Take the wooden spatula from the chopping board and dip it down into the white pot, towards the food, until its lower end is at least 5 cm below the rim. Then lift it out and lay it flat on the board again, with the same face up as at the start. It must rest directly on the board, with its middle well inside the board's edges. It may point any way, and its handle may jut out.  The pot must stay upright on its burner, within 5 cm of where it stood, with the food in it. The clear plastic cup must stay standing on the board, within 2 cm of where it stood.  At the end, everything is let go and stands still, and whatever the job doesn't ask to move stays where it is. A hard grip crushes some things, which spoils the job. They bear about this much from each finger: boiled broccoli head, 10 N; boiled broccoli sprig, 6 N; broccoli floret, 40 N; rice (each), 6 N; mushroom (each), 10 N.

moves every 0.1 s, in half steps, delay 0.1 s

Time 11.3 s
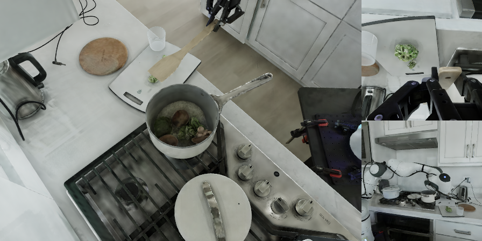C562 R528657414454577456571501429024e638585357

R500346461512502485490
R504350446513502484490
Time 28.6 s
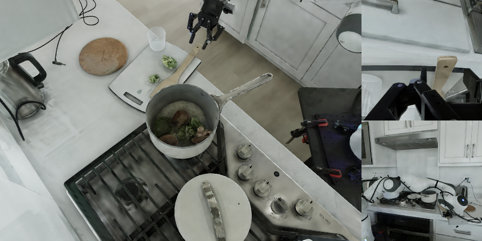C562 R518689425462573443584501445056e622611378

R537388550497498499526
R524428532497498499518
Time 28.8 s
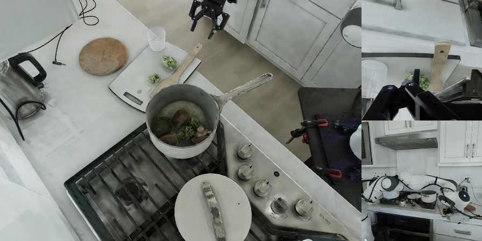C562 R521680429461573443583501445073e624609380

R511464517499498498509
R503494505
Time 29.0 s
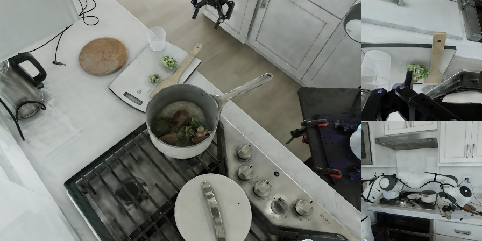C562 R523673432461572443583502444086e626608381

R501504497
R501506497
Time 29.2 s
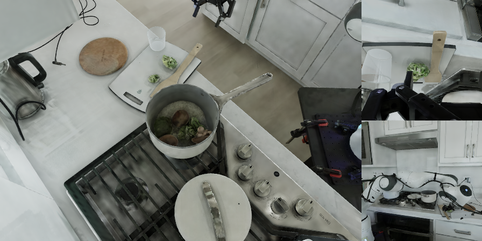C562 R523672433461573444583502444087e627608381

R501504497
R499504498
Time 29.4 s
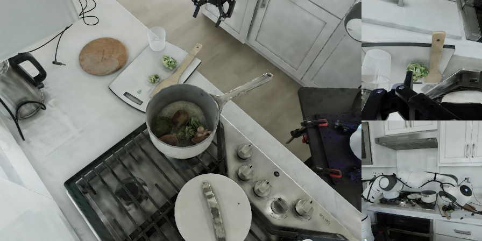C562 R524673432461573443583501445087e627608381

R497502502
R497502507
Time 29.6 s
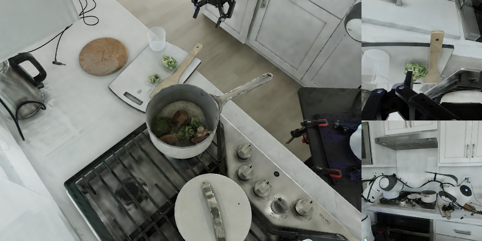C562 R524673432462573443584501445087e626608381

R500502507
R500502507
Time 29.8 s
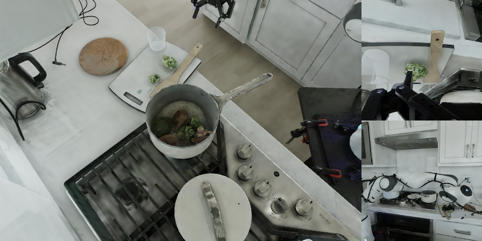C562 R523673432462573443584500445087e626609382

hold
hold
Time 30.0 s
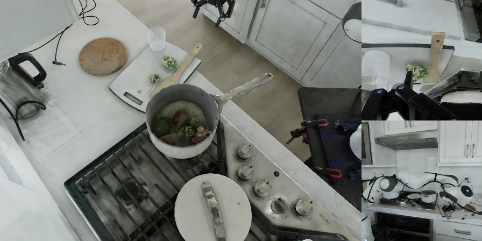C562 R524673433462573443584500445087e626610382

hold
R499498496
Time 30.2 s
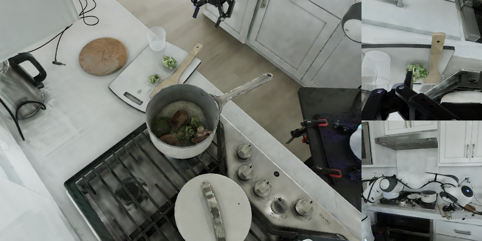C562 R524673433462573443584500445087e626610383

hold
hold
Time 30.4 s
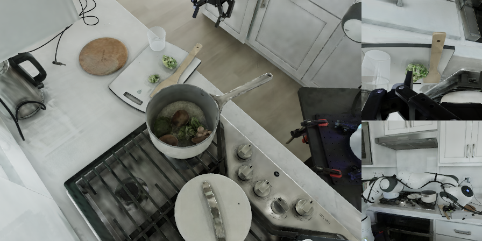C562 R523673433462573443584501445087e626610383

hold
hold
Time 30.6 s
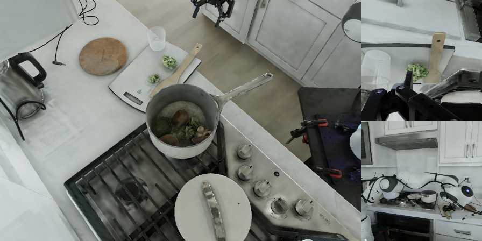C562 R523673433462573442584501445087e626610383

hold
hold
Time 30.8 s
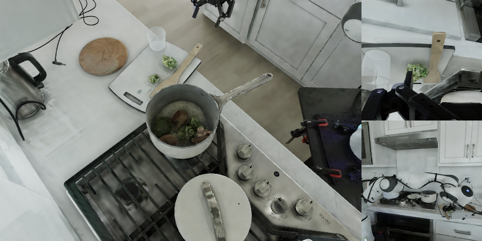C562 R523673433462573442584501445087e626610383

hold
hold
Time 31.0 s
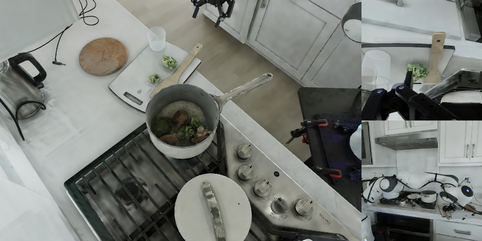C562 R523673433462573442584501445087e626610383

hold
hold
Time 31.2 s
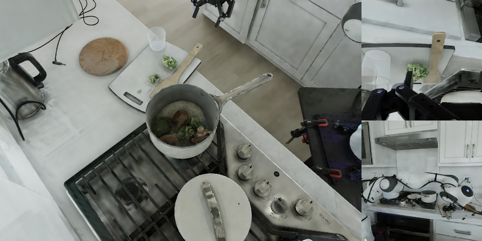C562 R523673433462573442584501445087e626610383

hold
hold
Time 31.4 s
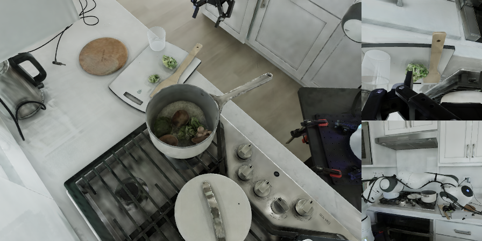C562 R523673433462573442584501446087e626610382

done
